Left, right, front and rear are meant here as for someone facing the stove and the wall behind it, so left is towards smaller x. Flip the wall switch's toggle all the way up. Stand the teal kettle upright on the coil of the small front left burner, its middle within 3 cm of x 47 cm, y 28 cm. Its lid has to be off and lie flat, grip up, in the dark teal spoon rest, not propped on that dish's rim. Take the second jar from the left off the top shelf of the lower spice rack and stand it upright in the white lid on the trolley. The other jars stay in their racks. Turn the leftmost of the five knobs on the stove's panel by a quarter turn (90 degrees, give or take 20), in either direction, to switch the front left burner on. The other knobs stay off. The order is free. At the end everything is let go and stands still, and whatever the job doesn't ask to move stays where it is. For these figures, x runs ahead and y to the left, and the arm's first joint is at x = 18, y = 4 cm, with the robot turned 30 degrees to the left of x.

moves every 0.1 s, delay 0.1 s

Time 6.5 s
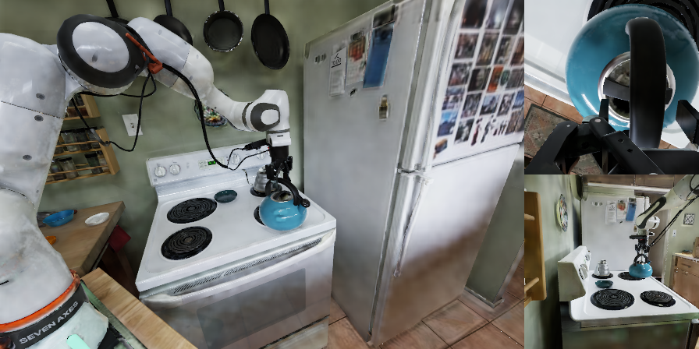C522 R516584425500600500567500575067e428478354

R502501501500499500460
R502501501500499500460
R502501501500499500460
R502501501500499500460
R502501501500499500466
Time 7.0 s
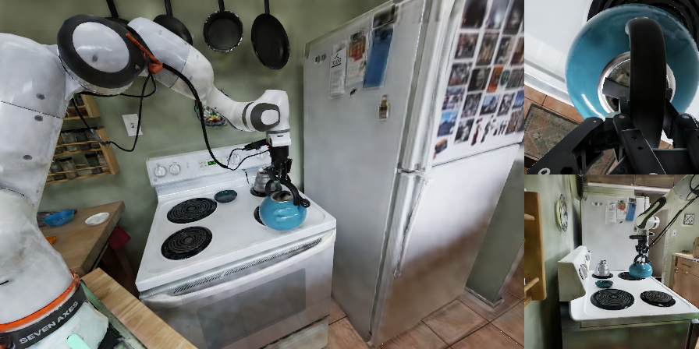C522 R516584425500600500567500575028e428478354

R502500501500499500472
R502500501500499500472
R502500501500499500472
R502500501
R502500501
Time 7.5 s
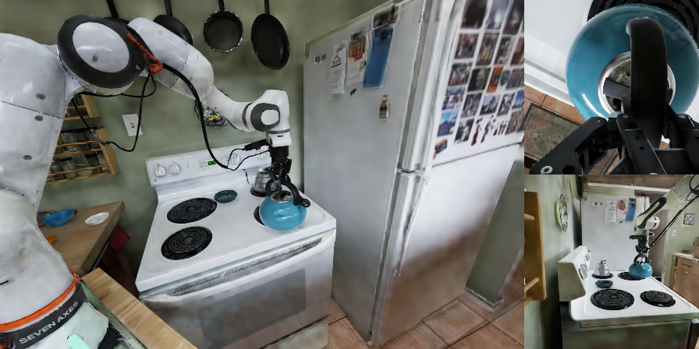C522 R516584425500600500566500575028e428478354

hold
hold
hold
hold
R500491499
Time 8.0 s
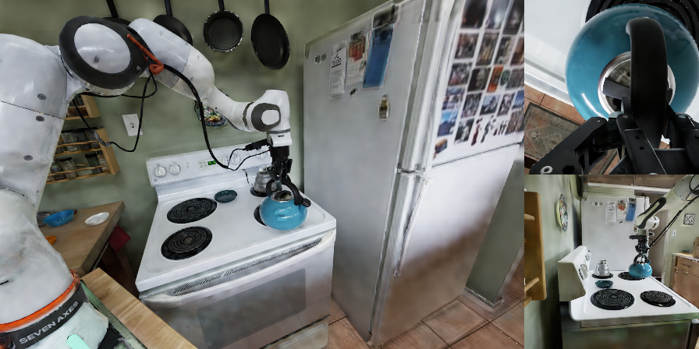C522 R517584426500600500566500575028e428478354

R499482499
R488473497
R478463494
R453463488
R429464482
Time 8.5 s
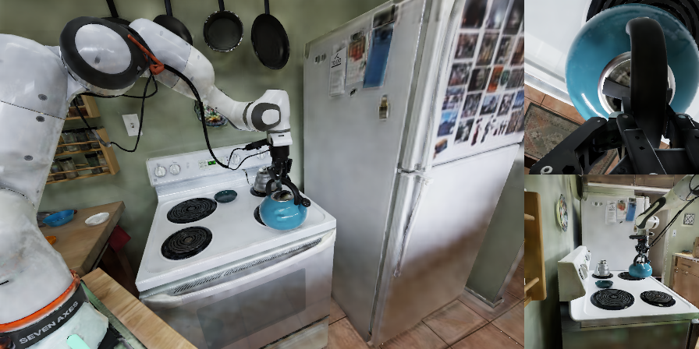C522 R515583426500600500565501576028e426476353

R408467475
R396470469
R391472464501502498490
R391474460501502497490
R394475458501502496490
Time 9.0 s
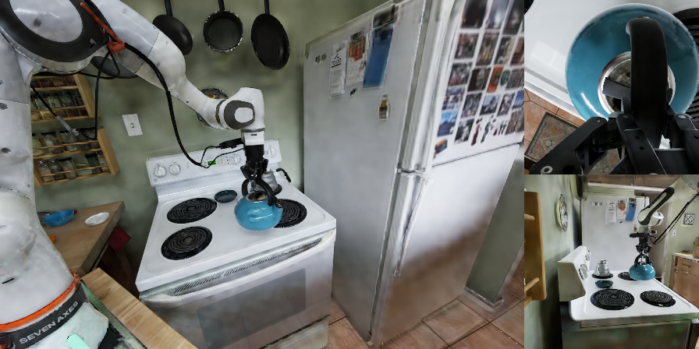C522 R484580421495600499565504576028e412465343

R396476458501502495490
R399477458502502494490
R401478459502502494490
R408479461503502494490
R414479463503502494490
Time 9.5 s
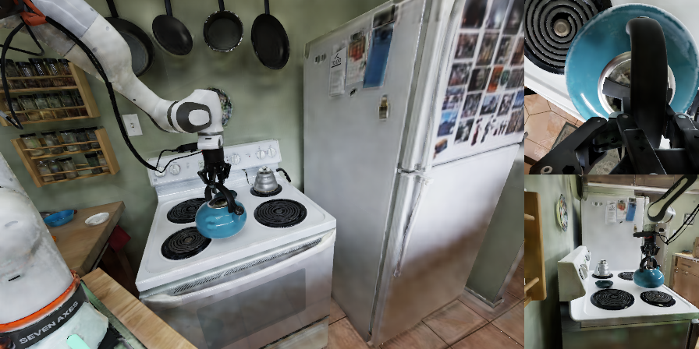C522 R448579412495600497564506576028e394456327

R422480466504502494490
R428482469504503495490
R443488475505503495490
R457495479505503496490
R475501484505503496490
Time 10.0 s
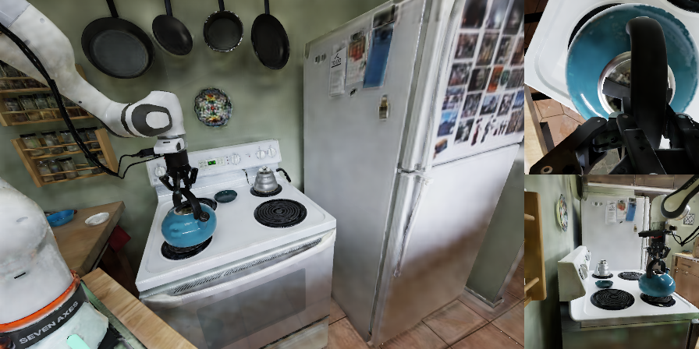C522 R423579404497600496564505577028e382455313

R488505489505503497490
R495506493504503497490
R497506496504503497490
R498501499504503497490
R498499498503503498490
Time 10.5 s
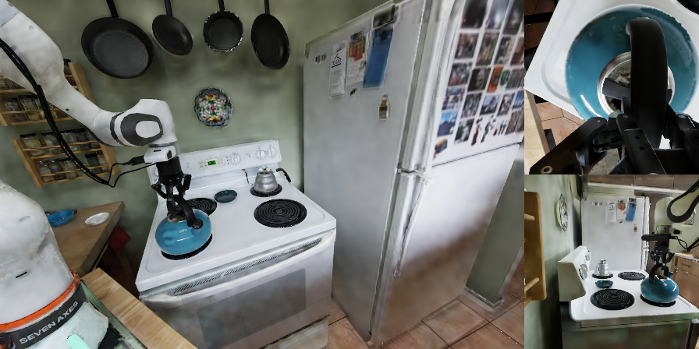C522 R421584402499600498564503577028e381455311

R498499497503503498490
R498498496502503498490
R498498496502503498490
R498498496502503498490
R497498496502502498490
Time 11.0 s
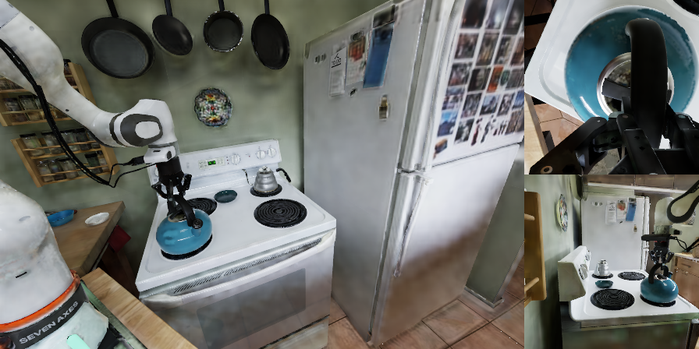C522 R421584402499600498565502576028e381455310

R497498495
R497498495
R497499496
R498499497
R499499498
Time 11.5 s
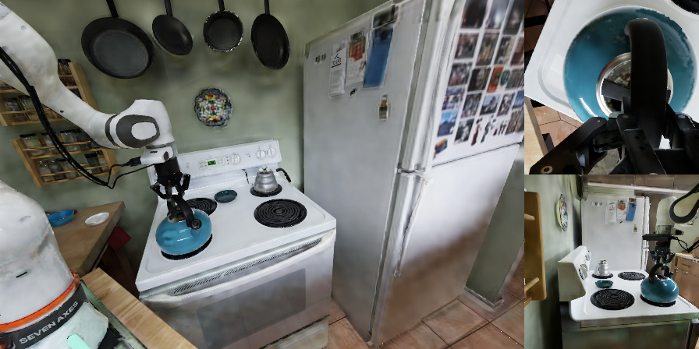C522 R420583401500600500566499575028e379455308

hold
hold
hold
hold
R501499501499499501526
R501499501499499501526
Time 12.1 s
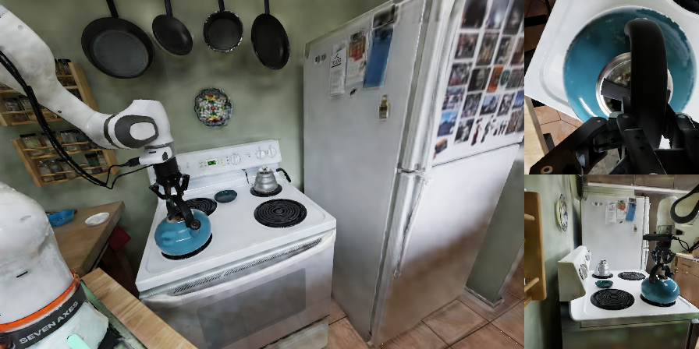C522 R420583401501600500566499575028e379455308

R501499501499499501526
R500501499499499501518
R500502498499499501508
R500503498
R500503499
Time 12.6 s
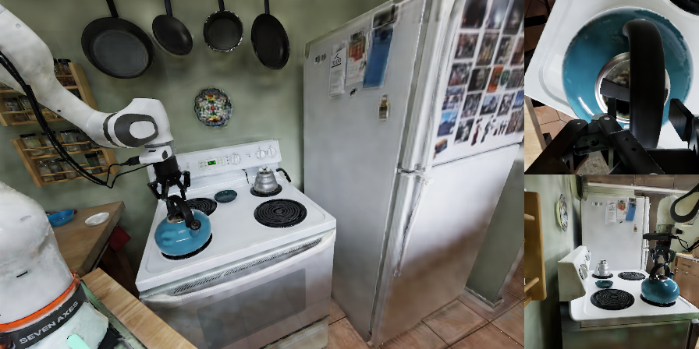C522 R420583401501600501566499575053e379455307

R501503500
R501503500
R501503500
R500502500
R500502501
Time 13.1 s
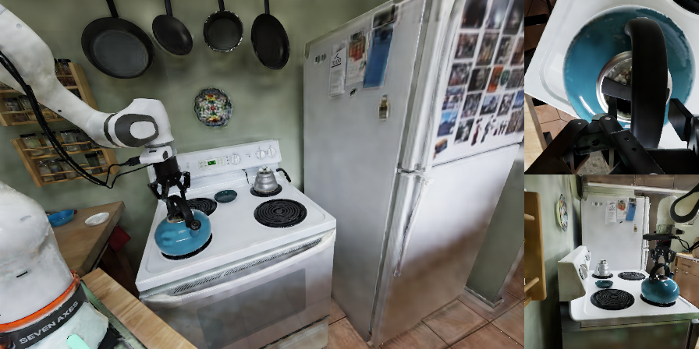C522 R420583401500600500566500576053e379455307

R500489501
R500476502
R502463504500494504500
R504453505501488507500
R507462507502479514500
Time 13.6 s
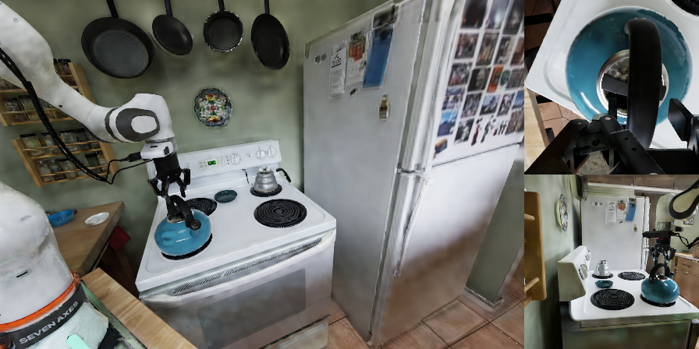C522 R421576401498600498562503579053e380455307

R508475509502472519500
R509490511502468523494
R510500515501466525494
R511506518500465525494
R512508521500464525500
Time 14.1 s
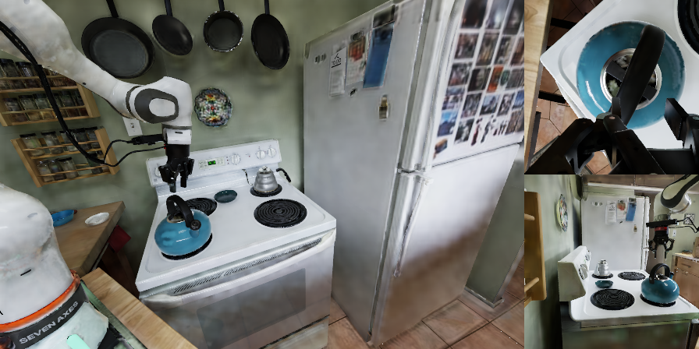C522 R425570402473596494523512596047e387455312

R513508522500464525500
R513507523500464525500
R514507523500465524496
R514506523500466523500
R513506521500470521494
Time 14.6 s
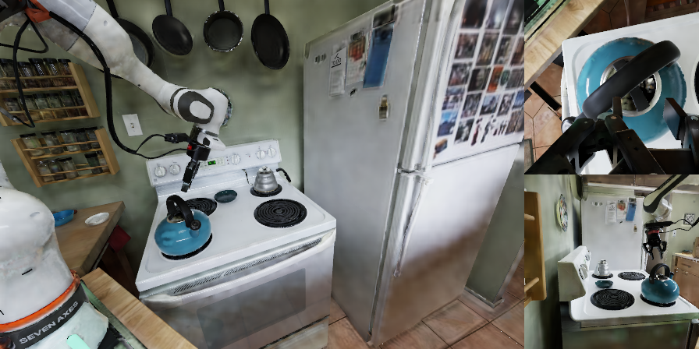C522 R429571405454586478478513597043e399458332

R512505520500473520500
R511504517500478516500
R510502514501482514500
R510501512501485511500
R509500510501486510500
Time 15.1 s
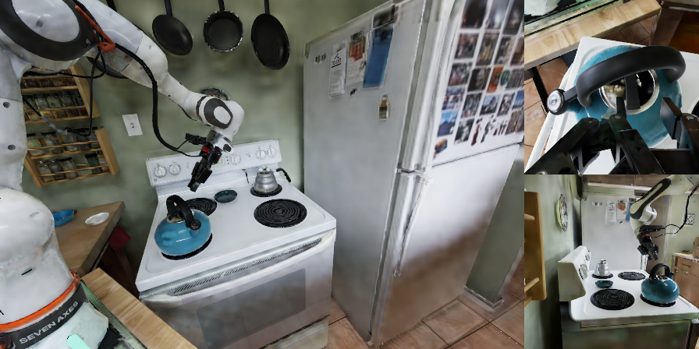C522 R432573410446574460444503583039e407466351

R507499508500491507500
R506499506499494504500
R504500504499497501500
R503499502
R503499501
